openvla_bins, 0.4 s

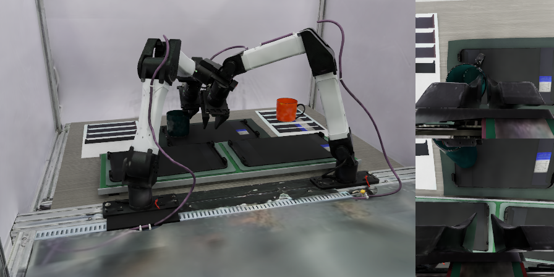R 9 -50 1318, -25 50 83, 96 -1 29, 37. L -77 -94 1495, -19 37 91, 97 -6 23, 8. Camera 565, 0 -93 -38

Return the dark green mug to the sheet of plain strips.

128 128 128 128 128 129 109 103 90 123 129 129 129 0
